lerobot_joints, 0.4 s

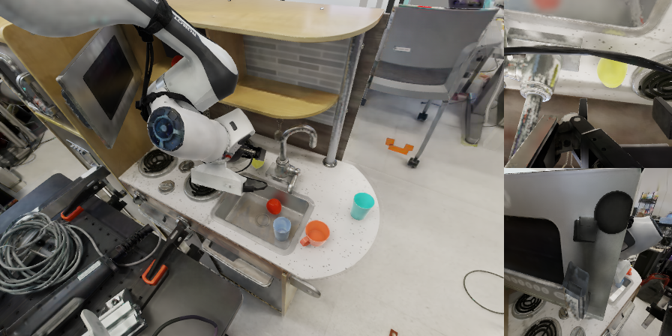R joints 18 57 -22 -101 143 158 -141, 666 -67 95, 62 5 -78, -18 98 -8, 66. Camera 287 -381 602, 50 41 -76, 55 -83 -9
{"j1.pos": 17.5, "j2.pos": 57.5, "j3.pos": -21.7, "j4.pos": -101.2, "j5.pos": 143.4, "j6.pos": 158.5, "j7.pos": -140.6, "grip.pos": 75}

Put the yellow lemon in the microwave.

{"j1.pos": 19.2, "j2.pos": 60.5, "j3.pos": -23.1, "j4.pos": -98.3, "j5.pos": 146.5, "j6.pos": 158.3, "j7.pos": -141.7, "grip.pos": 75}
